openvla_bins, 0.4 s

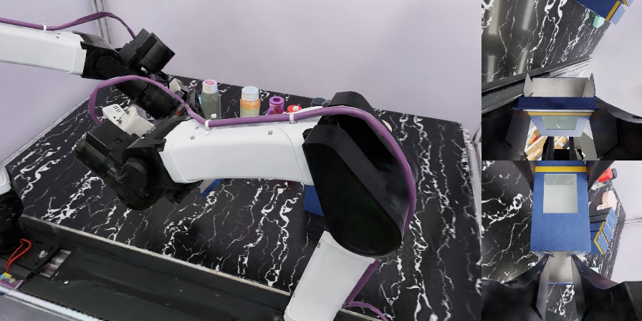R -72 20 705, 19 -22 96, 68 -67 -29, 26. L -83 -31 799, 70 59 39, 71 -64 -30, 62. Camera 651, 0 -78 -63

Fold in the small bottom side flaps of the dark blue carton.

131 131 120 127 131 130 73 128 128 129 129 127 128 169
